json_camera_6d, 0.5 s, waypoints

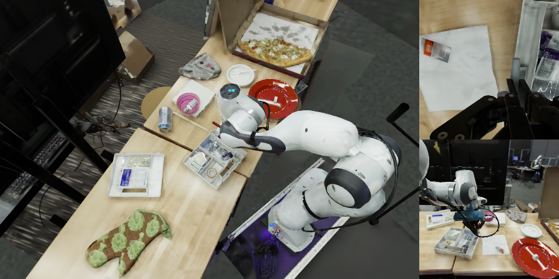R 95 -33 1205, 9 38 92, -57 78 -26, 10. Camera 1169, 0 -46 -89
{"arm": {"position": [0.095, -0.033, 1.205], "rotation": [0.815, 0.505, -0.283, -0.573, 0.776, -0.264], "gripper": 0.010}}

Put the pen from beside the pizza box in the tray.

{"arm": {"position": [0.048, 0.046, 1.197], "rotation": [0.777, 0.556, -0.294, -0.627, 0.722, -0.292], "gripper": 0.000}}
